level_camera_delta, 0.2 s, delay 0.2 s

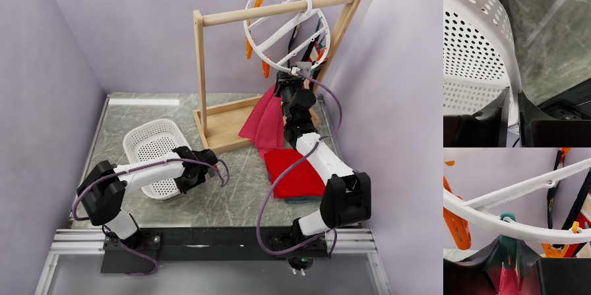R 222 580 660, -10 -21 97, 100 0 10, 15. L -132 870 351, -10 98 17, 50 20 -85, 11. Camera 957, 2 85 52, 100 -2 0

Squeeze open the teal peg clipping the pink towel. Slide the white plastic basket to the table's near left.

R499499498500498500485 L496504498498498501489
